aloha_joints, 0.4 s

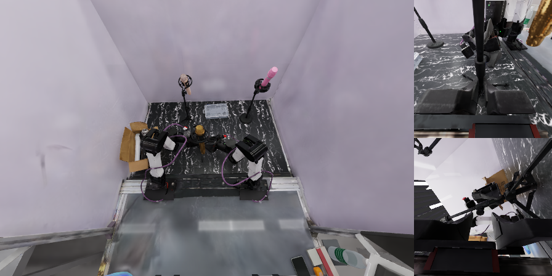R joints 37 108 22 84 -24 118, 257 15 139, 48 88 -4, -43 19 -88, 50. L joints -17 113 33 79 81 0, 269 53 96, -12 -99 0, -99 12 1, 13. Camera -197 -22 977, 50 2 -87, 1 -100 -2
[-0.291, 1.971, 0.584, 1.373, 1.412, 0.006, 0.15, 0.649, 1.879, 0.385, 1.460, -0.413, 2.054, 0.58]

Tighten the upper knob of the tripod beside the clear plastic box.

[-0.290, 1.825, 0.596, 1.210, 1.378, 0.005, 0.00, 0.457, 1.503, 0.157, 1.303, -0.633, 1.774, 0.59]
